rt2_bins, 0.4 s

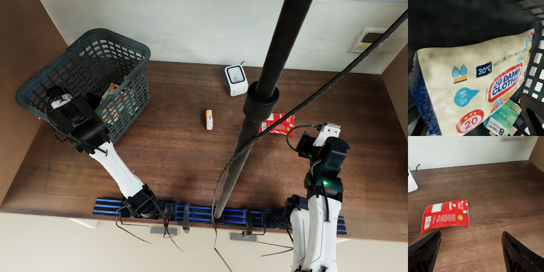R 245 -306 198, 89 -20 -42, -22 -97 0, 63. L 382 519 69, 60 -21 -77, 74 -21 64, 95. Camera -191 47 913, 50 3 -87, 7 -100 1

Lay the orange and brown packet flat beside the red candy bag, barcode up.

0 128 128 128 128 128 128 83 129 127 137 126 123 128 1
